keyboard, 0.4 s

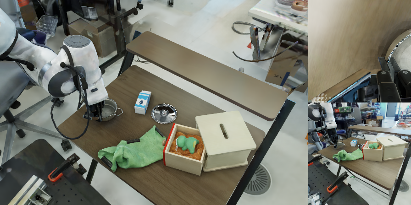R -203 780 601, 0 100 0, 29 -1 96, 7. Camera 805, 0 76 65, 100 0 0

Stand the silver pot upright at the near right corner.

> a1 r14 s2 k1 q1 x7
